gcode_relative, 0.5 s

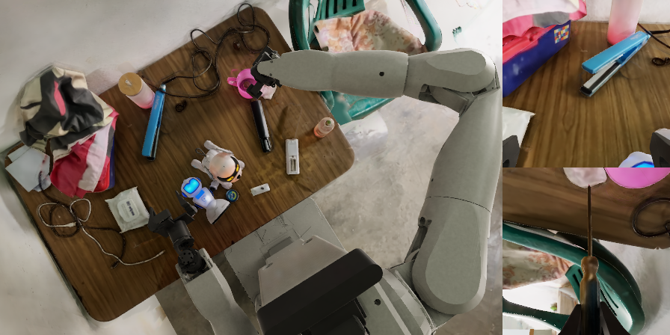R 604 -268 230, 22 -34 -91, 94 33 10, 12. L 436 238 167, 91 -1 -41, 0 -100 3, 90. Camera 306 6 1314, 7 -4 -100, -52 -85 0

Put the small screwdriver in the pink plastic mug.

T1 G91 G1 X33.3 Y24.9 Z-2.1 A-4.4 B1.5 C5.7 S0.0
T2 G91 G1 X0.0 Y0.0 Z0.0 A0.0 B0.0 C0.0 S89.3
